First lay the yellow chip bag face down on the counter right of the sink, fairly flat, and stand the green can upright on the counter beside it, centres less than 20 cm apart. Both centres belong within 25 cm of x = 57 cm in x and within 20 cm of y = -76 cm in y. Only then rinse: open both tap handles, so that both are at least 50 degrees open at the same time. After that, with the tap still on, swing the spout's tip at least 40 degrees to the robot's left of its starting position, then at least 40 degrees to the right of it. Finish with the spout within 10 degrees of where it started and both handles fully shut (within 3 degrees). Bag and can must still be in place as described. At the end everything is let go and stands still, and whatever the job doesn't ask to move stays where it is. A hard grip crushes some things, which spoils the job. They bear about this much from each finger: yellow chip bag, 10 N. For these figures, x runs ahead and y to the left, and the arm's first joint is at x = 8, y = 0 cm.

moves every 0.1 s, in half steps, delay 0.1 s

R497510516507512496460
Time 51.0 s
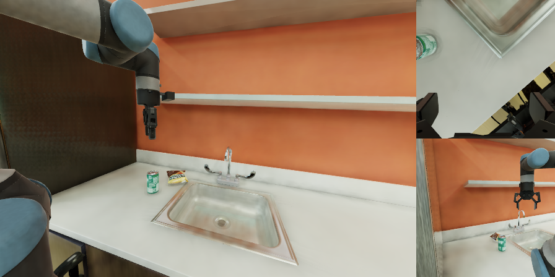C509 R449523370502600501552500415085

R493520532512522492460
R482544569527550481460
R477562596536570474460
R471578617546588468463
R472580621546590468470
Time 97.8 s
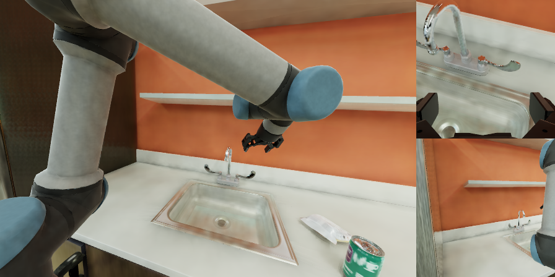C509 R554535391495571570600500507085

hold
hold
hold
hold
hold
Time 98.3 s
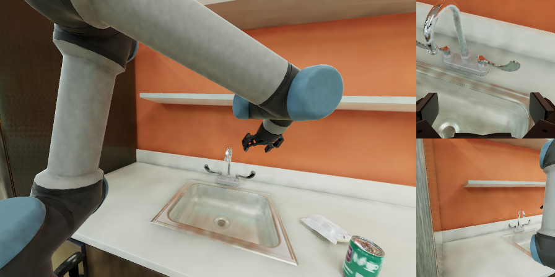C509 R554535391495571570600500507085

hold
hold
hold
hold
hold
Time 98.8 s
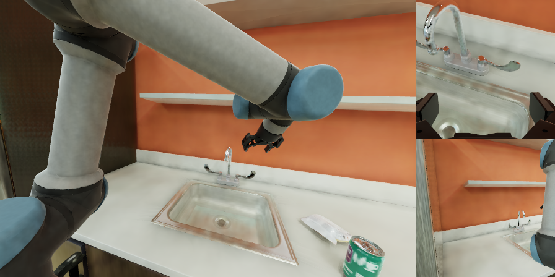C509 R554535391495571570600500507085

hold
hold
hold
hold
hold
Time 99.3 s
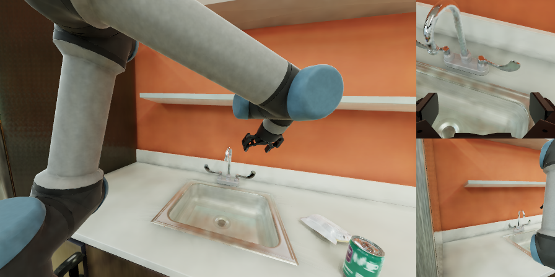C509 R554535391495571570600500507085

done
